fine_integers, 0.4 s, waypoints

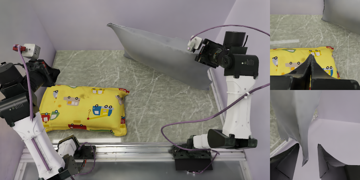R 330 -324 417, 78 15 -61, 62 -35 71, 38. L 233 308 428, 93 -23 -30, -18 -97 17, 0. Camera -175 6 965, 51 -1 -86, -1 -100 1
32972,-32381,41708,20083,15086,11203,3777,23289,30775,42842,23493,-754,16939,0

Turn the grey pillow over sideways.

33734,-32185,40532,20488,15284,11097,0,23290,30782,42854,23497,-773,16949,0
